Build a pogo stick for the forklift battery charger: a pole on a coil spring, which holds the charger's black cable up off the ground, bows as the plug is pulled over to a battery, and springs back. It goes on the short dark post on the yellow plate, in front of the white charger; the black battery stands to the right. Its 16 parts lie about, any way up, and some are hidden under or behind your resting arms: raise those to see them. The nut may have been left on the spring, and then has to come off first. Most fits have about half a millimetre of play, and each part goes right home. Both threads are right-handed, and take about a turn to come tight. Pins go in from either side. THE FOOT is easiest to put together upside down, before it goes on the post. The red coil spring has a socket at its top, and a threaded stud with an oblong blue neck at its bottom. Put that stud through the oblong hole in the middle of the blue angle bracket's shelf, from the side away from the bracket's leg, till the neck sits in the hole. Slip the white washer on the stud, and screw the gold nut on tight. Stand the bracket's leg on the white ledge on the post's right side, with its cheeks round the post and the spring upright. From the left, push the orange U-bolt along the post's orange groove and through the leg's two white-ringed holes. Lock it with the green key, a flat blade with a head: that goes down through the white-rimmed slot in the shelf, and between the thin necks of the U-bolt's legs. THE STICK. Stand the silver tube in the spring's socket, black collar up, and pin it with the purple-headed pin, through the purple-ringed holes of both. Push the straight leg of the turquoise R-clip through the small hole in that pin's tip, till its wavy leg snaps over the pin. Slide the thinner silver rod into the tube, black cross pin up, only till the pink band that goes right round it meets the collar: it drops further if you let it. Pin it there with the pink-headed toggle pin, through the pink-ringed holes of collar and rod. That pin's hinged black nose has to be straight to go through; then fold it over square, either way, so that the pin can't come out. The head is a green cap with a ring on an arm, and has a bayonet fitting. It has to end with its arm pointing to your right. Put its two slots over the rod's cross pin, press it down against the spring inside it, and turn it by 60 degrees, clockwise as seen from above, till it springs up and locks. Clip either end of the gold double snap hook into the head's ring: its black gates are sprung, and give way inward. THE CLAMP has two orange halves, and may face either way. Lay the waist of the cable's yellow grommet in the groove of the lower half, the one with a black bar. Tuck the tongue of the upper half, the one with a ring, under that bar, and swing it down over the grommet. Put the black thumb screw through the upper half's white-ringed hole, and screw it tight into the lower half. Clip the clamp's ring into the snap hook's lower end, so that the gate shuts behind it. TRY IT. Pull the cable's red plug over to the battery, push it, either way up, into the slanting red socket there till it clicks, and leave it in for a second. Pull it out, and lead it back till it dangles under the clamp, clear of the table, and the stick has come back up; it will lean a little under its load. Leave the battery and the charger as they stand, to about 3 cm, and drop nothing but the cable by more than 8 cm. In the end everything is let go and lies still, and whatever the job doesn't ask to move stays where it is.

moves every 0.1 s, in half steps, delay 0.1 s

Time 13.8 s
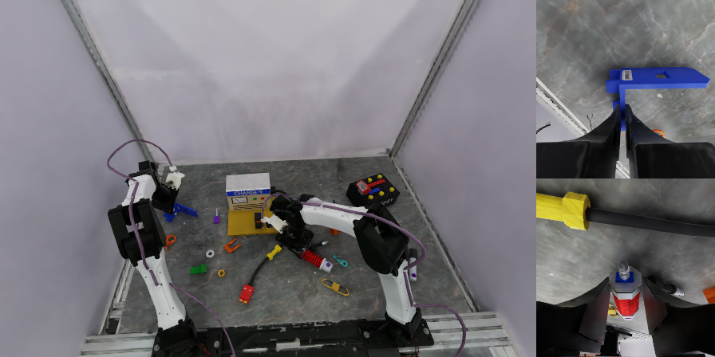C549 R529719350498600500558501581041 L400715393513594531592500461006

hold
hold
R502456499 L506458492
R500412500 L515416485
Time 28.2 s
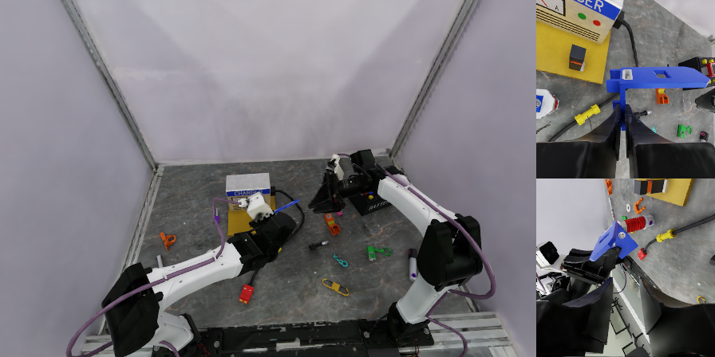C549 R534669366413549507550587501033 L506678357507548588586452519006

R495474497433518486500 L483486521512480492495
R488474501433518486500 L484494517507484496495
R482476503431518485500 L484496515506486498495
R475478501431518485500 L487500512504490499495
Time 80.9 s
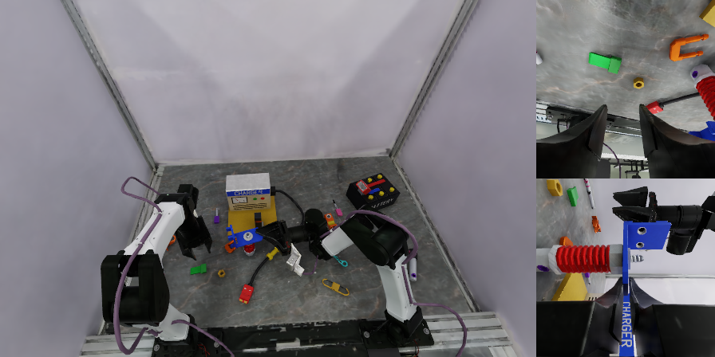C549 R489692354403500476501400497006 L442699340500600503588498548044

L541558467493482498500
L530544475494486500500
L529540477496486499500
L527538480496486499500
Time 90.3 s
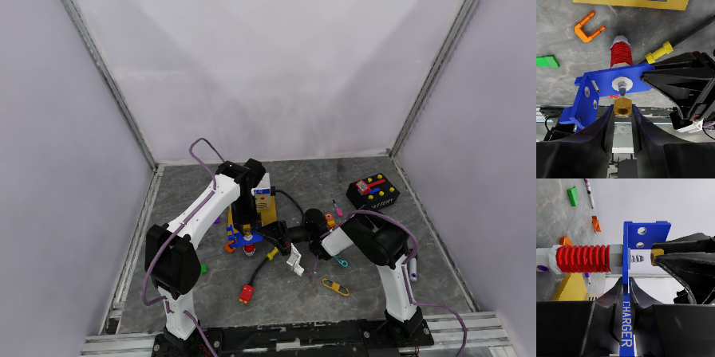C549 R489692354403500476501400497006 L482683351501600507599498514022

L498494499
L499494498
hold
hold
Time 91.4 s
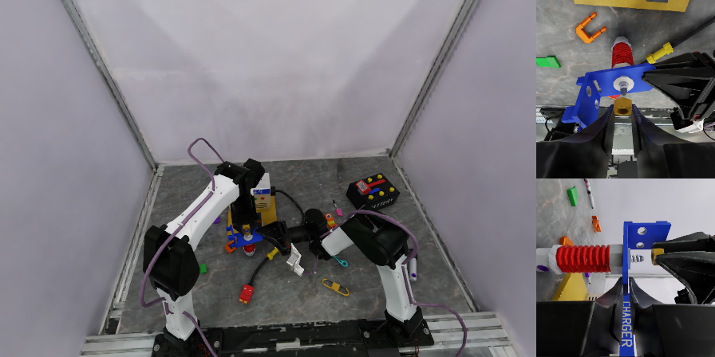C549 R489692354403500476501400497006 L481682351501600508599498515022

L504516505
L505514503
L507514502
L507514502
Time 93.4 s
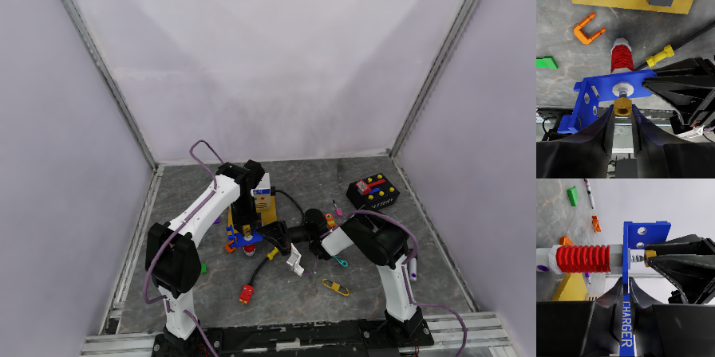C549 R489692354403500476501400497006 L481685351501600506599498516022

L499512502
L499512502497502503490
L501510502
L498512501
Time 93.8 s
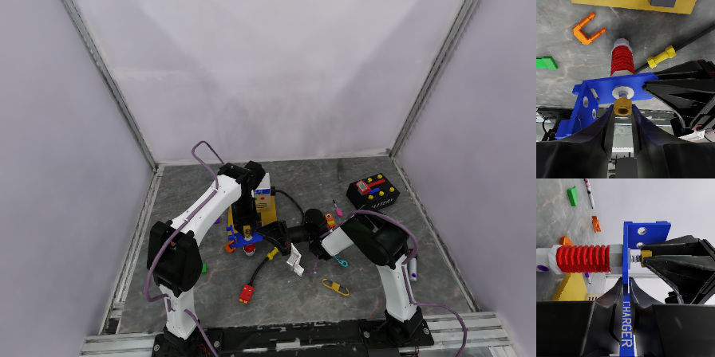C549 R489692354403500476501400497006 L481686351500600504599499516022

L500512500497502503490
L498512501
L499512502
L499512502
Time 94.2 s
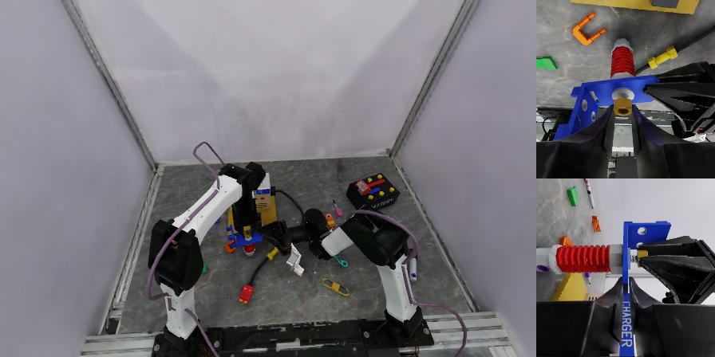C549 R489692354403500476501400497006 L481688351500600503599500516022

L498512501
L500510500
L499508502
L499504502
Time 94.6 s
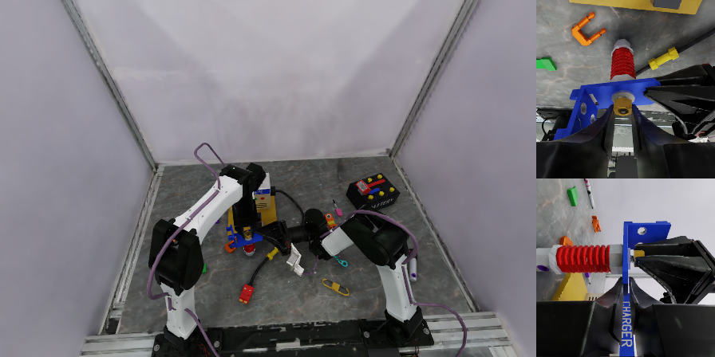C549 R489692354403500476501400497006 L481689351499600503599500516022

L499504502
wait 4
L500502500501534502490
L502502499499564504490
L502502501500592506490
L502502499500606508490
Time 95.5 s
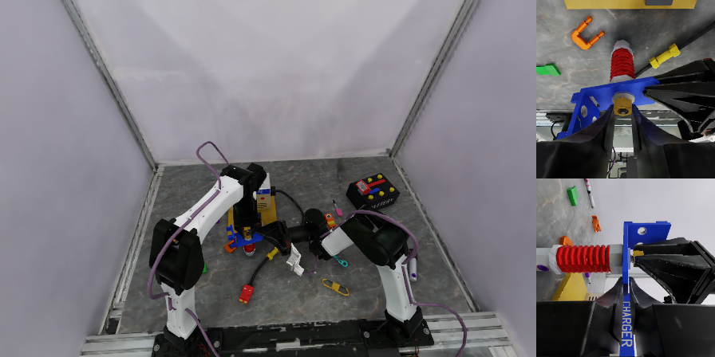C549 R489692354403500476500400497006 L481689352500600503600500508022

L502502499500614508490
L503502497500616508490
L503502497498618509490
L503502497498620509490
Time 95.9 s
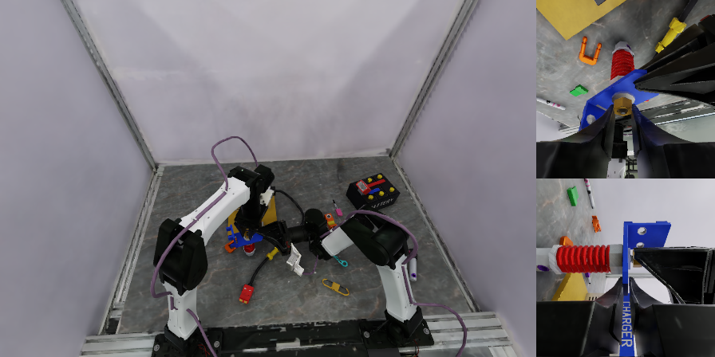C549 R489692354403500476500400497006 L482689352499600504589503454022

L503502495498620507490
L503502495498620507490
L500502494498618507490
L500502492500618506490
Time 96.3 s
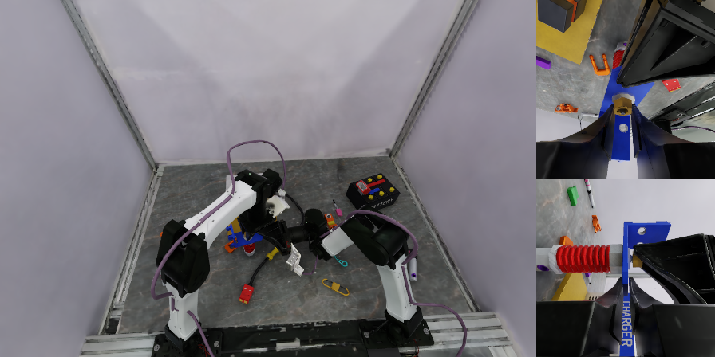C549 R489692354403500476500400497006 L482689351497600505552506415022

L500502492499620504490
L498502492497620505490
L497502490496618507490
L495502491496618507490
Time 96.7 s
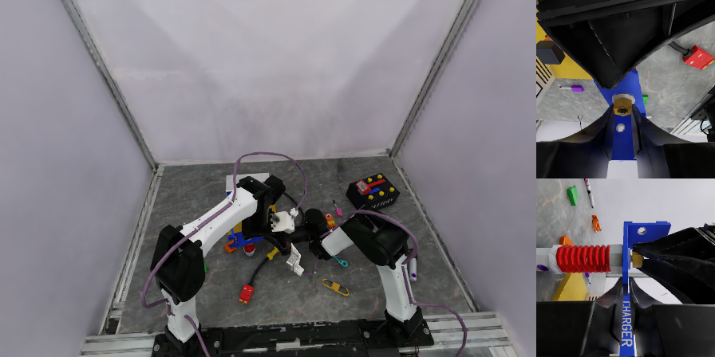C549 R489692354403500476500400497006 L482689351498600507507507400022

L495502489496618507490
L495500489496620507490
L495500489496620507490
L495502489496620507490
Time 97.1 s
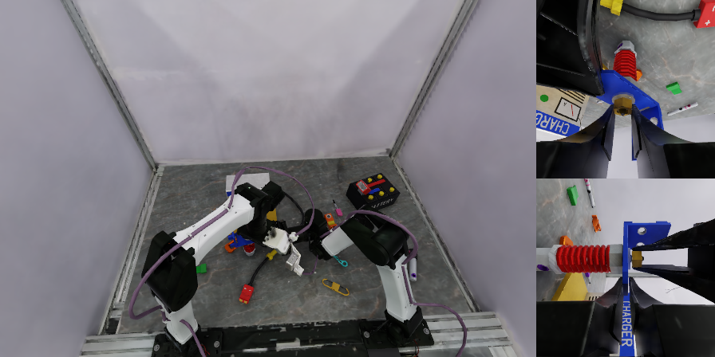C549 R489692354403500476500400497006 L482690351498600507448505415022

L495502489495588506490
L497500490497556503490
L497500490496530501490
L495500489496516501490
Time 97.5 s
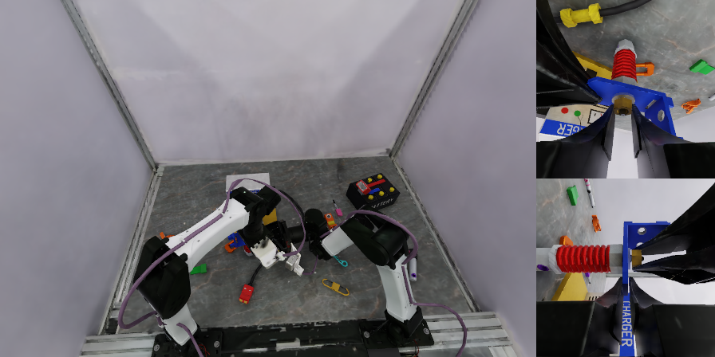C549 R489692354403500477500400497006 L482690351498600507419503441022

L495500489496510499490
L495500489496506499490
L495500489496504499490
L497500490
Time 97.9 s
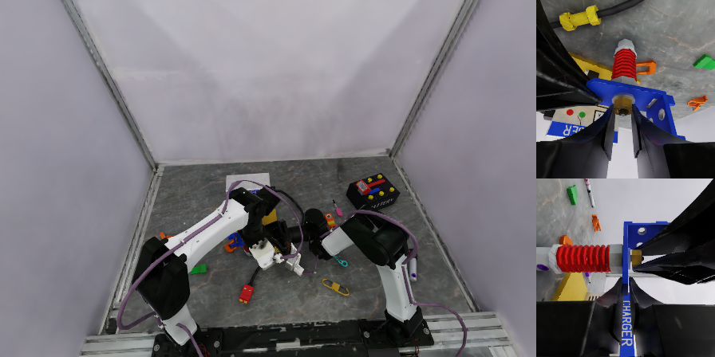C549 R489692354403500477500400497006 L482690351498600507416503446022

L498500492
L498500492
L498500494
L498500494
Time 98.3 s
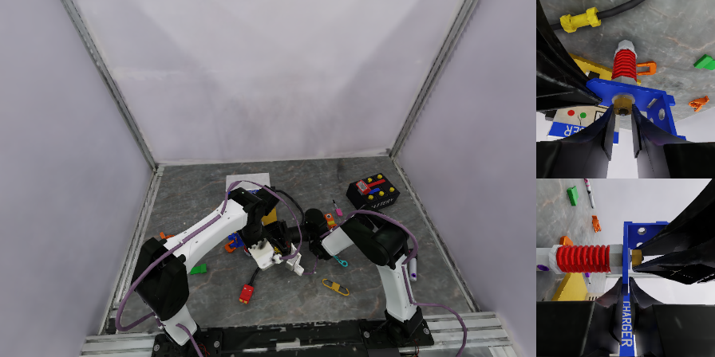C549 R489692354403500476500400497006 L482690351499600507415503447022

L498500494
L498500494
L498500494
L497500497
L497500497
L497500497
L499500496
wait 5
L498500499498500501515
L498500499498500501515
L498500499498500501514
L502498508
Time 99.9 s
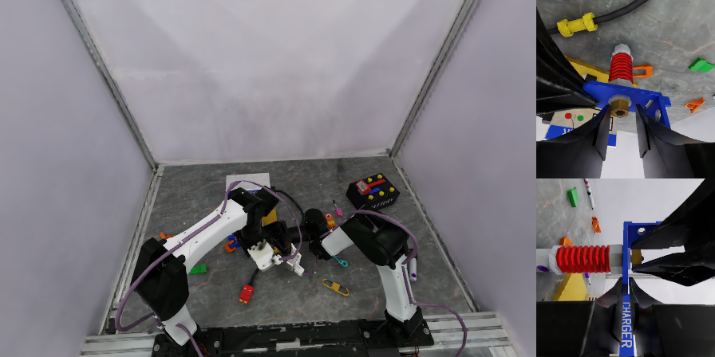C549 R489692353403500475501400497006 L481690349499600504416501446034

L503498510
L501498510
L503498510
L503496512504460499500
L505496511505420496500
L506494513505384494500
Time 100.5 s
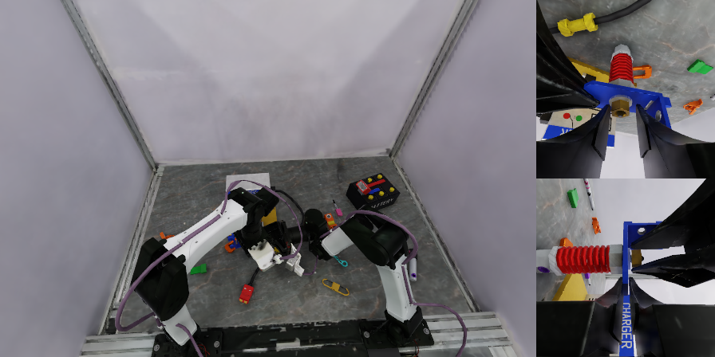C549 R489692353403500475501400497006 L481690349499600504420502441035

L508494512505366494500
L508492512504358493500
L510492512506354492500
L508492512506352492500
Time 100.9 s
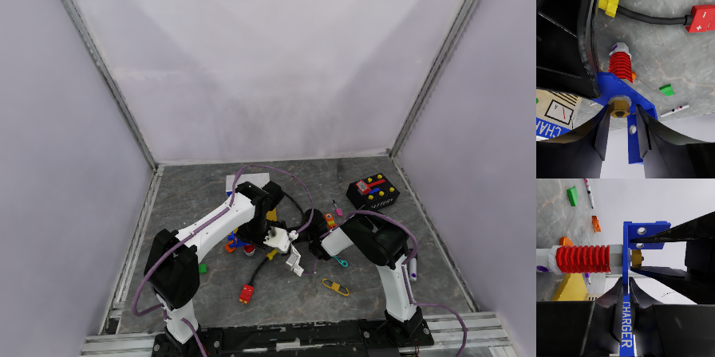C549 R489692354403500476501400497006 L481690350498600503459502409035

L506490513506352492500
L506490515506352492500
L508490514508352491500
L510492514508352491500
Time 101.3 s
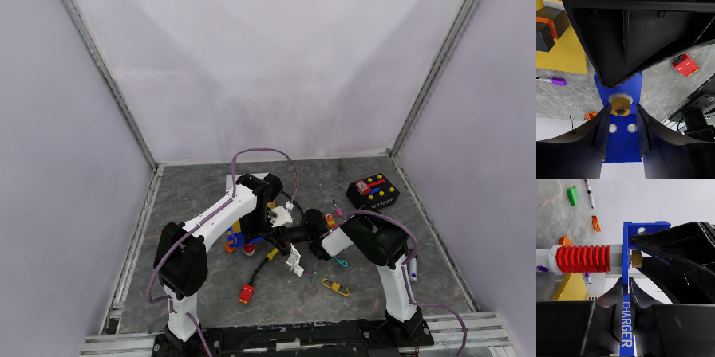C549 R489692354403500476501400497006 L481690350497600501527502404035

L513492515508352491500
L515492516508392493500
L518492518509432495500
L520492517509468495500
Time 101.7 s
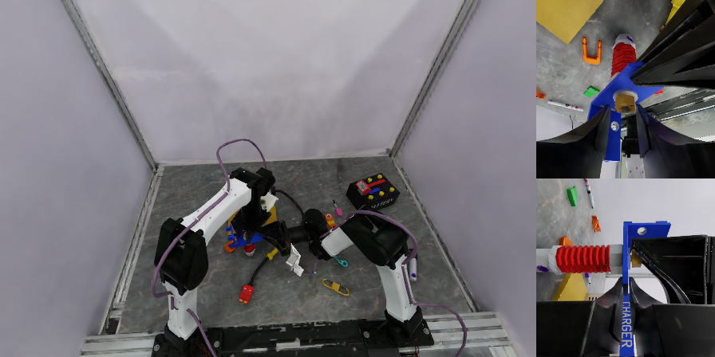C549 R489692354403500476501400497006 L479690350496600500583503445035

L518492520509484495500
L519494522511492495465
L517492522511496495465
L514494521510500497477
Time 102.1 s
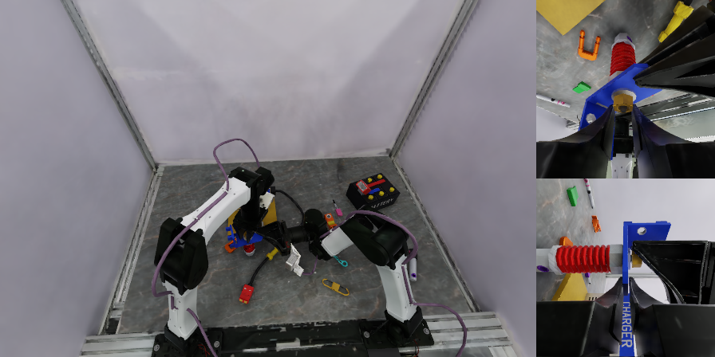C549 R489692354403500476500400497006 L480690349497600499589502455023

L512496519508502498479
L511496518510502497479
L508496514508502498479
L508496512508532498490
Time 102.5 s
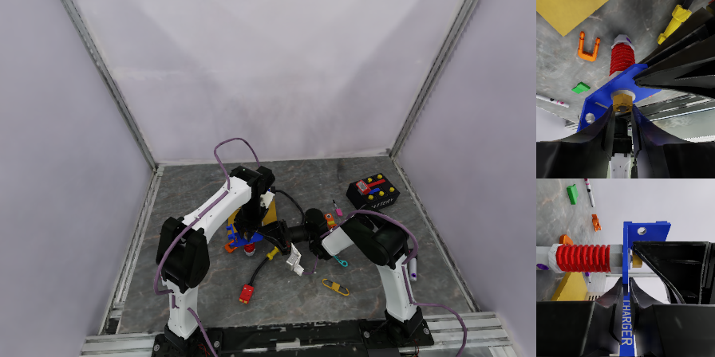C549 R489692354403500477500400497006 L481690350497600499589503455022

L509498510508562498490
L509498510506590500490
L510498507506604498490
L510500505504612499490
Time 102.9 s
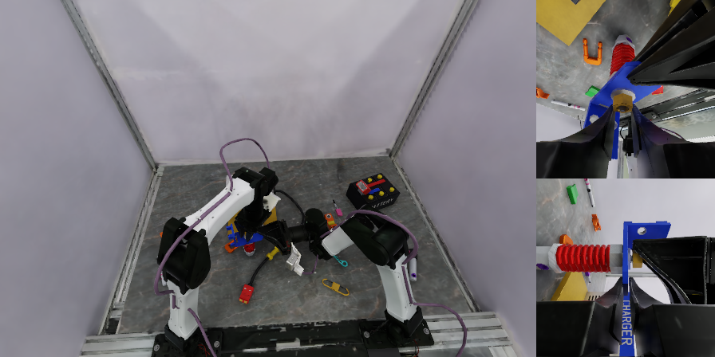C549 R489692354403500477500400497006 L480690350494600501576505436022

R497498497 L509500504503614497490
R497498497 L510500499503616497490
L512498497503618495490
L511500495501618496490
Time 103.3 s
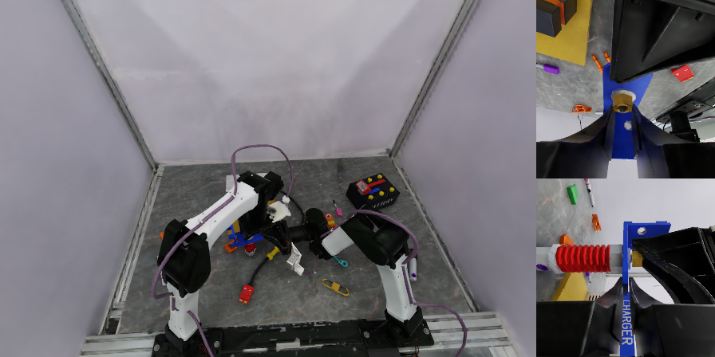C549 R489692354403500477500400497006 L480690351493600503542505410022

L512500492499620496490
L512500492497620497490
L511500488498620499490
L511500487496620499490
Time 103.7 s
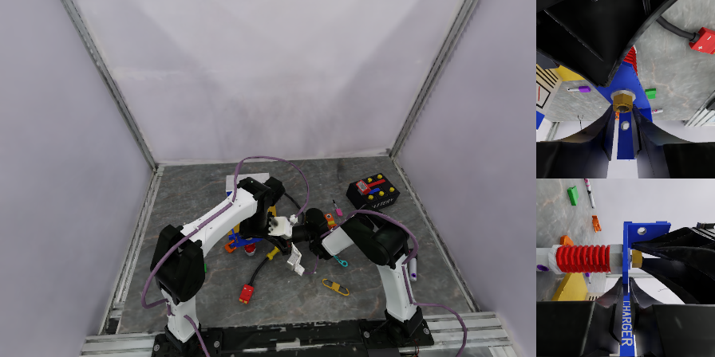C549 R489692354403500476500400497006 L480690352494600506486505401022

L508500485496622499490
L508502483494622500490
L507500481494622500490
L507500479494592500490
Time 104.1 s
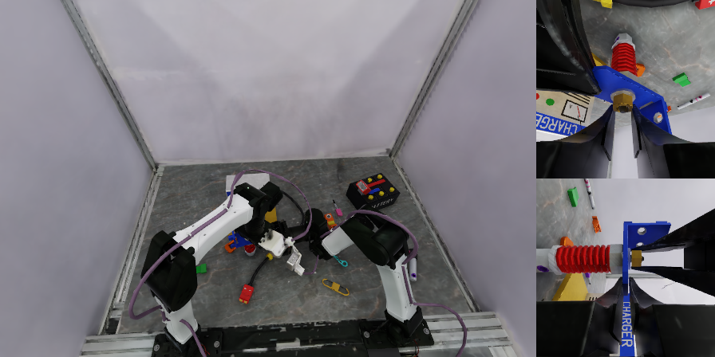C549 R489692354403500476500400497006 L480690352495600507438503421022

R499500504 L505502480493560498490
R499500504 L505502480493536496490
R499500504 L504500478494522495490
L504500476494516493490
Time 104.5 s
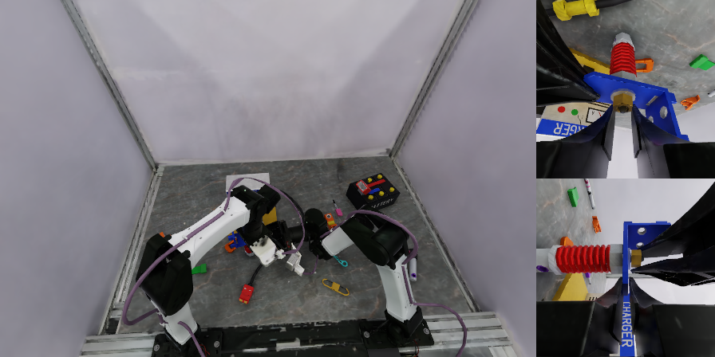C549 R489692354403500476500400497006 L480690353495600507420501440022

L504500476494514493490
L504500478494510493490
R501500504 L503500480493506496490
R500500508 L502500485493502496490
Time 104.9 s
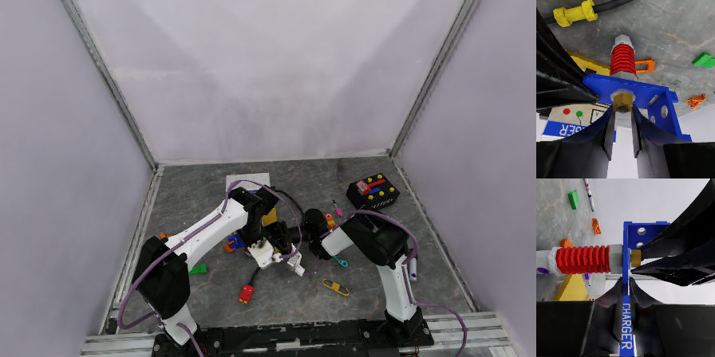C549 R489692353403500474501400497006 L480690352497600508416502445022

R501500510 L502500487495500497490
R501500510 L503500489
R501500510500506500495 L502500491
R499500513500506500495 L502500493
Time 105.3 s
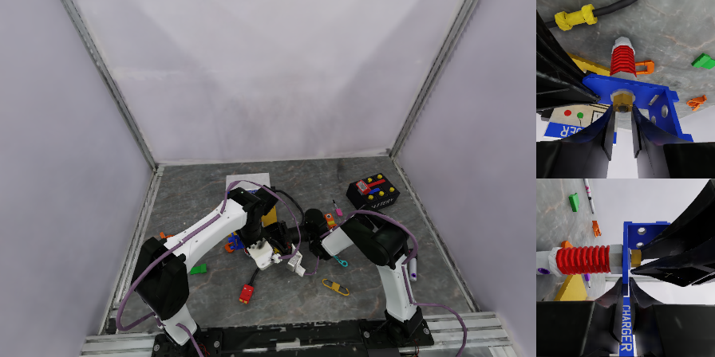C549 R489692352404500473501400497006 L481690351498600506416502446022

R500500515500508500495 L503500495
R500500515500508500495 L503500497
R500500515500508500495
R501500516500508500495
R501500516500508500495
R501500516500508500495
R501500516500508500495
R500500515500508500495 L501500498500500500518
R500500515500508500495 L501500498500500500518
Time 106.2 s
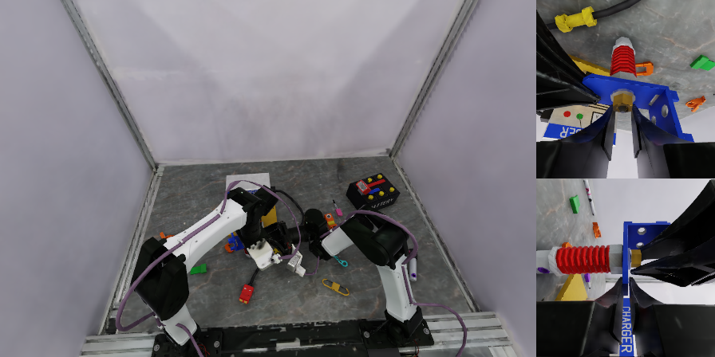C549 R489692352404500472501400497006 L481690350498600506416502446022

R500500515500508500495 L502500499500500500517
R502498506 L486506510502496506500
R503498503 L474512518501494512500
R503498503 L476512517501494512500
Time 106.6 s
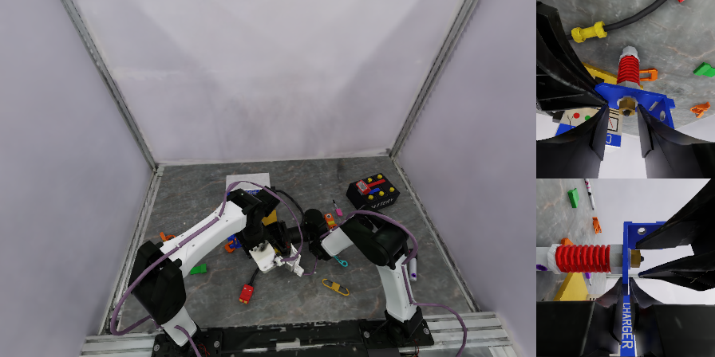C549 R489693353403500476500400498006 L484688347504600505415506448038

R503498503 L477512515501496512500
L488510516501486510500
L501504516500478506500
L506498515500452500500
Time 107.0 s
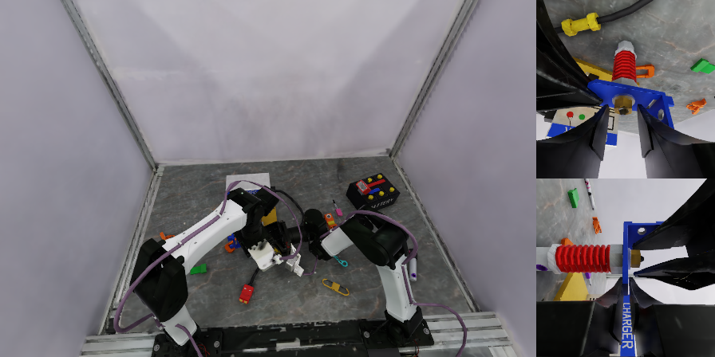C549 R489693353403500476500400498006 L482690349500600505417502445038

L510490514503428495500
L505486509502410493500
L504488505502402493500
L504490505502398493500
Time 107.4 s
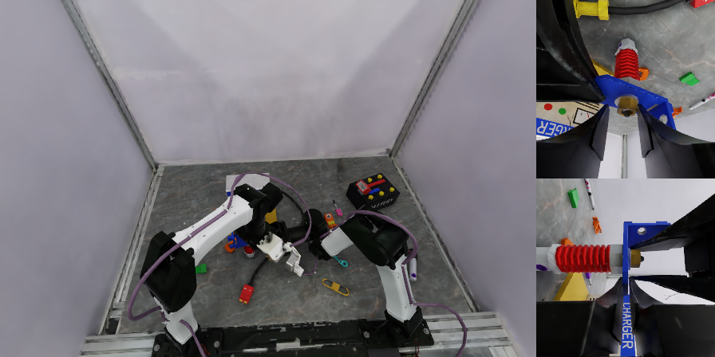C549 R489693353403500476500400498006 L482691351498600505438502422038

L504490505502396493500
L499492504502394493500
L497492505502394493500
L497492503502394493500
